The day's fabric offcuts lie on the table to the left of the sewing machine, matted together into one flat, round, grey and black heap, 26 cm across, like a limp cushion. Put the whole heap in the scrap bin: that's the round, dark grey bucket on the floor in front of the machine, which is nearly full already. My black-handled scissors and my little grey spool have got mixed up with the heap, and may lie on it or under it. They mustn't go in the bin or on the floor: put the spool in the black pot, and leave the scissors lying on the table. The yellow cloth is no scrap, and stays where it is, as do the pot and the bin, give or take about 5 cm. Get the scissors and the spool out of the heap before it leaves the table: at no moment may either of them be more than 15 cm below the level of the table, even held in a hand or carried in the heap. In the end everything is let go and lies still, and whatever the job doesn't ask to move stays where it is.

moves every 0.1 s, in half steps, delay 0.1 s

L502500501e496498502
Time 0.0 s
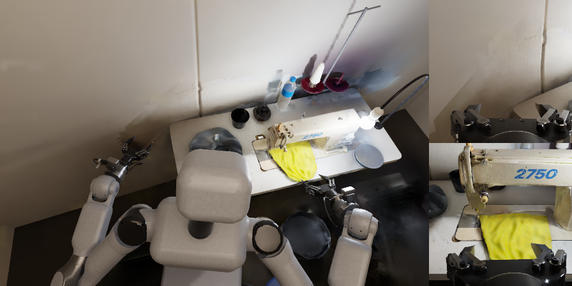C560 R617753358480558579596497527088e597726217 L427752403532527591594502466089e387748248

L505502503499504502500e487492508
L513506506498510503500e475484519
L519508511495514504500e463476530
L522510515493516507500e453466541
L528512516492520509500e444456551
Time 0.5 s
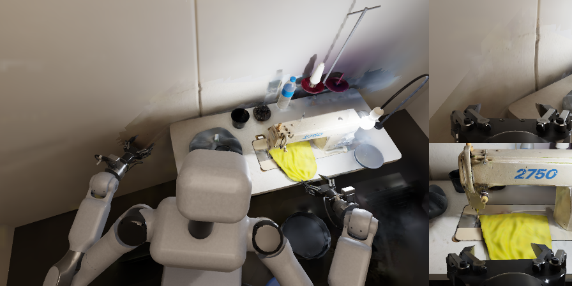C560 R617753358480558579596497527088e597726217 L430753405538530588591504459089e381744253

L531514518492524509500e442448562
L534514521491526511500e439438572
L536516522488528514500e440428582
L540514522487530515500e444418595
L539512524487530515500e452412600
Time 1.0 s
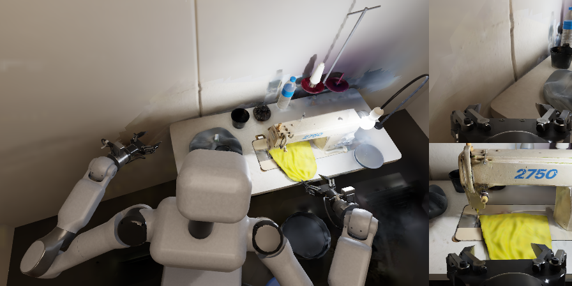C560 R617753358480558579596497527088e597726217 L438755409552540576581507441089e368731268

L544508525489530517500e462404607
L547506524488530518500e473398615
L551504525487530520500e488394622
L553500526487530520500e503392625
L559498523487530520500e520394624
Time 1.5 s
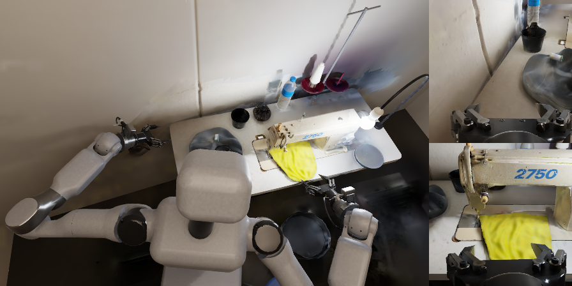C560 R617753358480558579596497527088e597726217 L452757415563558552558509419089e360703299

L562496522488530521500e536390623
L568492521490528522500e551394618
L571492519490526522500e564400613
L576494512489526519500e576406606
L578494509491526518500e585414596
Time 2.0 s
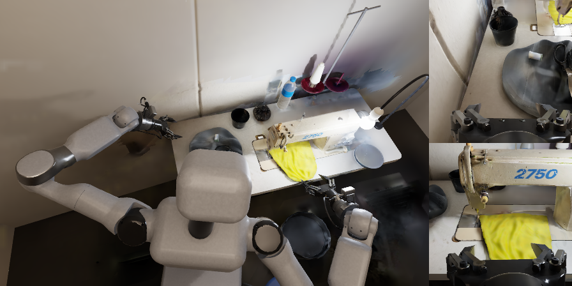C560 R617753358480558579596497527088e597726217 L470755419562573528534508406089e371678329

L580496506492524519500e592424586
L581496501492524519500e596432576
L580498496493522517500e598442566
L577498496496518514500e594450554
L572500490497518512500e588458545
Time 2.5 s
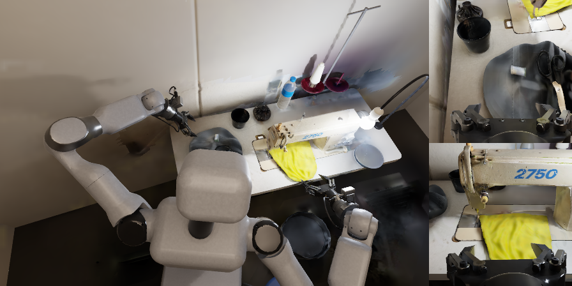C560 R617753358480558579596497527088e597726217 L490754419554584510512504401089e394660349

L563502489497516512500e580468535
L554502491496514509500e570474528
L546502490497510508500e558482522
L532502492498506506500e542488513
L519502493e524494507
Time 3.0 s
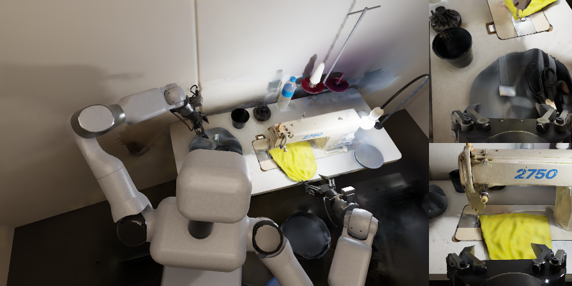C560 R617753358480558579596497527088e597726217 L505755416547588502500502400089e411653356

L508500498e509498504
hold
hold
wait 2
L513524502500504500469
L525550505500508500469
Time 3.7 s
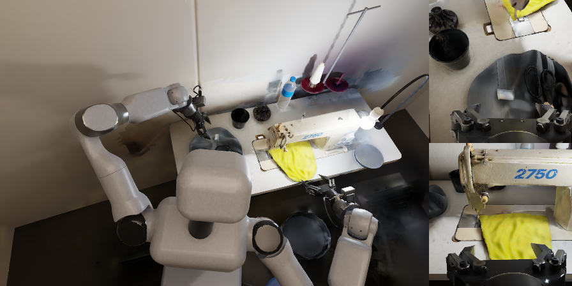C560 R617753358480558579596497527088e597726217 L507755416547589501499502400084e415653358

L533568501497508501478
L534568499498508499494
L528552497
L519540496
L514526497
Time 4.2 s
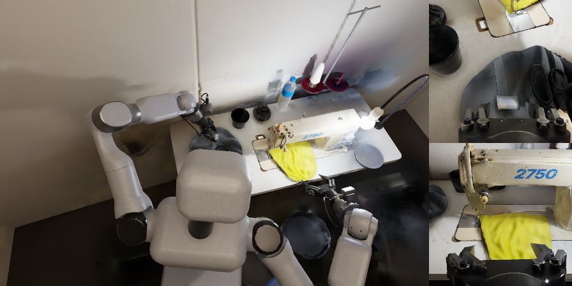C560 R617753358480558579596497527088e597726217 L514769416547588498494501400058e421659365

L511520498
L506510499500500500460
L504502498500500500460
L500502500500500500464
L498502499500500500482
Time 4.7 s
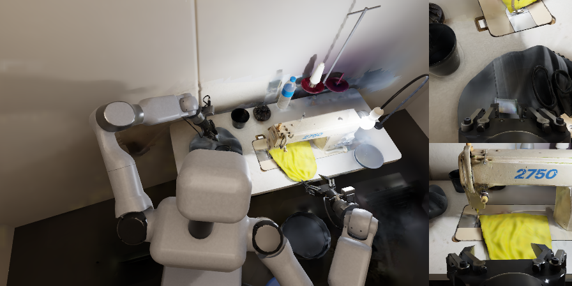C560 R617753358480558579596497527088e597726217 L516772416547588498494501400028e422661367

L498502499500500500484
L498502499500500500484
L499502497499500502484
L502474501
L504444505
L507424512
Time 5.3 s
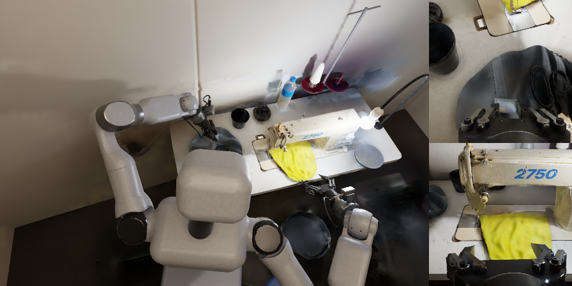C560 R617753358480558579596497527088e597726217 L515770416546589497494500400027e423659366

L508424513
L506454509
L504480505
hold
hold
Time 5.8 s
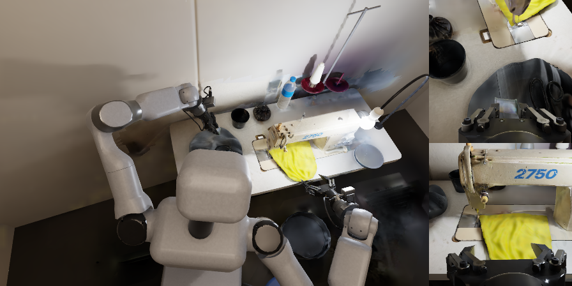C560 R617753358480558579596497527088e597726217 L516759418546589498494501400027e423655363

L515496513501484498490
L529494529502468497490
L538492530503462495490
L539494528502462497490
L537496527501464496490e534484499
L538496530501464496490e545478497
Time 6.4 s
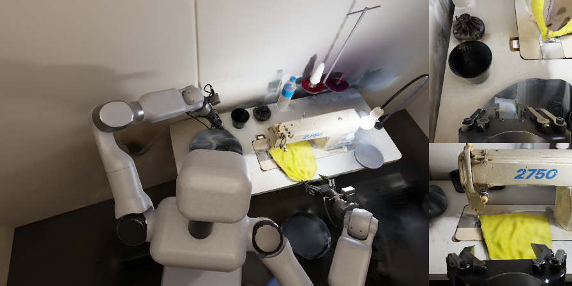C560 R617753358480558579596497527088e597726217 L522757425547587513521503402027e424655363

L528500533503464499490
L529500532503464499490
L536502529502462497490
L539504528502464497490e548498508
L536506532502464497490e552502509
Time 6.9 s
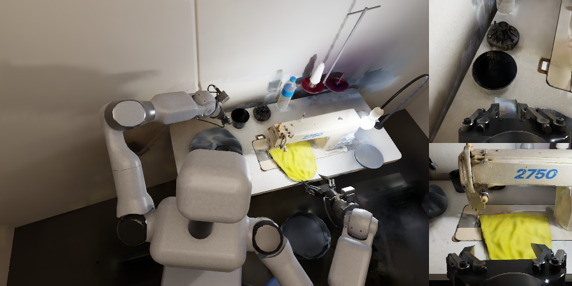C560 R617753358480558579596497527088e597726217 L531757434542586530554503416027e433653364

L534508535502462497490
L534510535502462497490
L536512532502462497490
L536528536502472497490e526562539
L537542542502482497490e518584548
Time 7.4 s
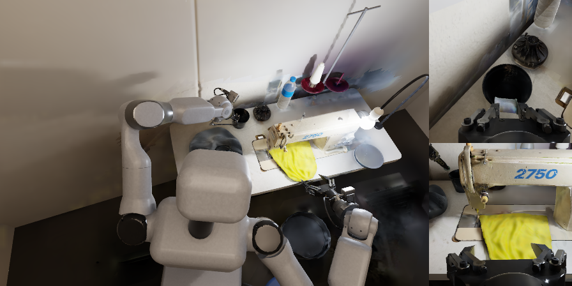C560 R617753358480558579596497527088e597726217 L540760443531584545581502441027e447656368

L527538528498488496490
L525538527
L524548533e512572529
L521564536e508590534
L517548521
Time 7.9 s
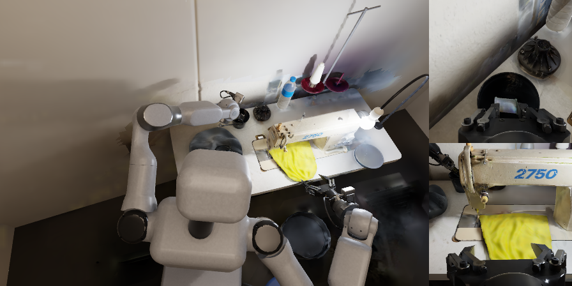C560 R617753358480558579596497527088e597726217 L546771451528583548584502446027e451672376

L515534520
L517532521
L509524516500500500519e505538511
L501510506500500500519e493526507
L501500503499498497516
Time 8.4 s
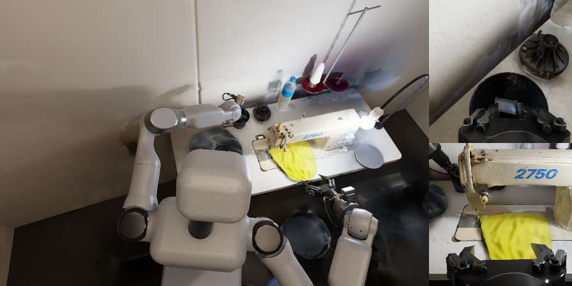C560 R617753358480558579596497527088e597726217 L549780455528583547584502446028e454683379

L500502500500500500505
hold
hold
hold
hold
L488470482
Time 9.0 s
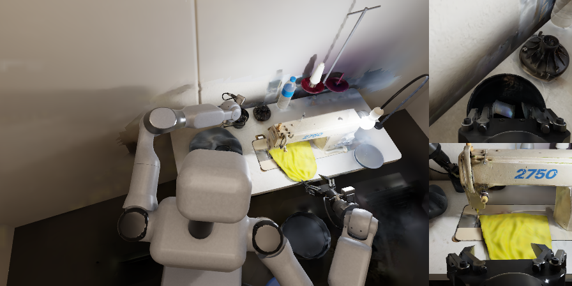C560 R617753358480558579596497527088e597726217 L549779456529583548585501447044e453684380

L477440466
L476418460
L480416458e447458486
L482416462e451464487
L488412468
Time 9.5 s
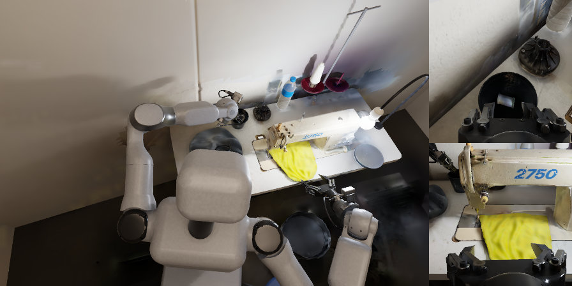C560 R617753358480558579596497527088e597726217 L543765448528583547585502447044e444675377

L497442483
L501476496
hold
hold
hold
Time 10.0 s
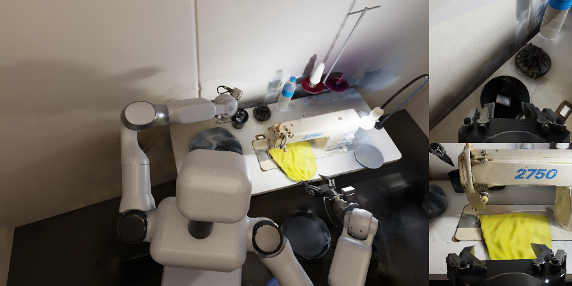C560 R617753358480558579596497527088e597726217 L542756445529583548584501446044e440670375

hold
L500498500e499496497
L499492497504506501500e496484492
L498484492509514501500e491468484
L493480486511520502500e487454477
L486478478512524503500e482442469
L478480468511528505500e479434459
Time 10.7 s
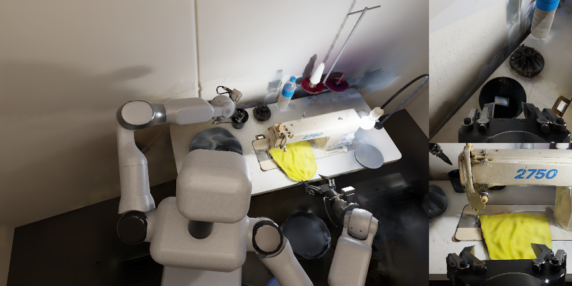C560 R617753358480558579596497527088e597726217 L542753442534581549578505438044e438663371

L465484455509532508500e477428451
L451490443505534511500e476424443
L439498430502536511500e473426436
L427504419498534513500e472428431
L414510409493532514500e474434427
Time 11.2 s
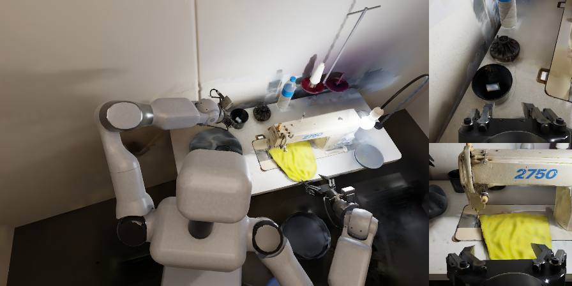C560 R617753358480558579596497527088e597726217 L534750430542580542557512419044e432647360

L409512403488530514500e475440426
L406514400487526513500e474448427
L410512401485522512500e476456431
L421510406484518509500e479464438
L434506419487514508500e484472448
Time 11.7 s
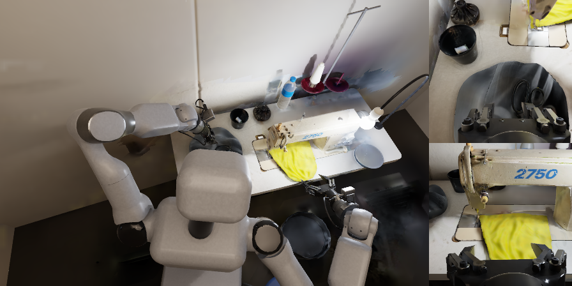C560 R617753358480558579596497527088e597726217 L511754402541589520531507405044e426633342

L448504438488510507500e488480461
L470502463493506503500e492490476
L487500487e497496491
L498500496
hold
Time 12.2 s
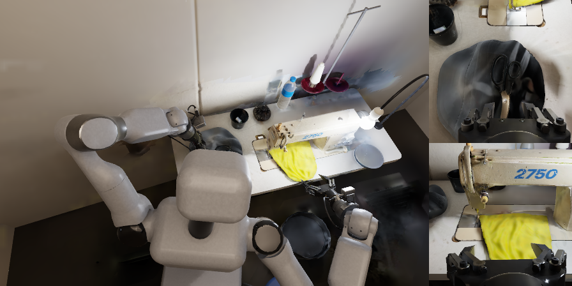C560 R617753358480558579596497527088e597726217 L502755392539592511525501403044e424630335

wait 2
L507526504500500500496
L515554510
L522570507
L528568505e510542564
L525554502e498542557
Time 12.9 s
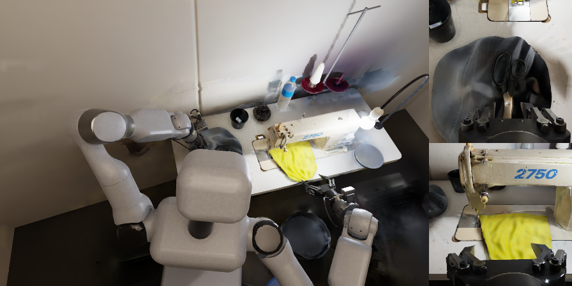C560 R617753358480558579596497527088e597726217 L505765394538592512525502403041e427633342

L520540499
L513526502
L511520502
L508510503500500500469e490516515
L503504502500500500469e486514510
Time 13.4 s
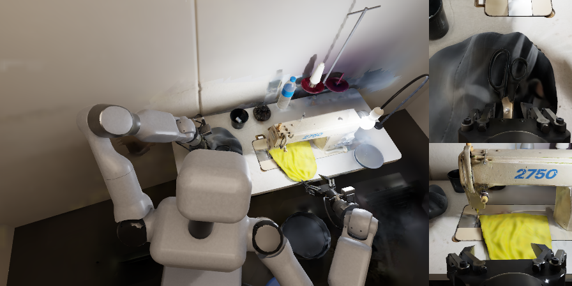C560 R617753358480558579596497527088e597726217 L508773394539592511525501403037e428639350

L501502498500500500479
L497502501500500500490
L497502501500500500490
L497502501499500502490
L499454502
